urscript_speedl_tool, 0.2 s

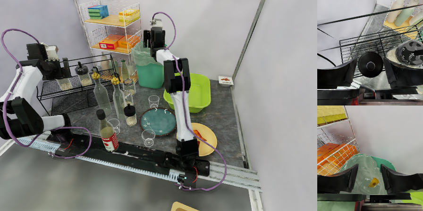R -35 374 1008, -12 -3 99, 99 6 12, 75. L -520 459 730, -16 51 84, 98 0 19, 83. Camera 682, 0 68 73, 100 0 0

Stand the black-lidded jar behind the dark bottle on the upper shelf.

speedl(in_tool([0.009, 0.002, -0.008, 0.00, -0.01, 0.00]), a=5) # right
rq_move(24) # right
speedl(in_tool([-0.026, 0.009, -0.129, -0.06, -0.15, 0.03]), a=5) # left
rq_move(1) # left
